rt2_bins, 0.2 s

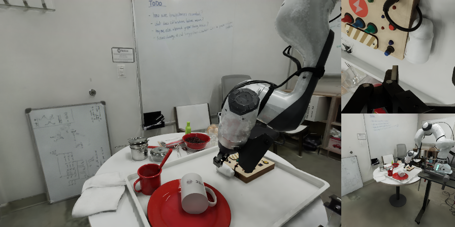R 538 26 103, 47 -38 -80, -8 88 -47, 63. Camera 127 485 445, 85 -46 -26, -48 -87 -3

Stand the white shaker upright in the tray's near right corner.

0 130 126 122 128 128 128 63
